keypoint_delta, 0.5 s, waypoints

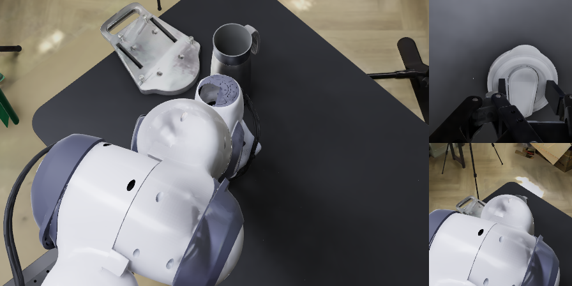R 10 1134 431, 0 100 0, 3 0 100, 50. Camera 1169, 0 92 39, 100 0 0

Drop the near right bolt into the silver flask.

R494448507499500495502501504
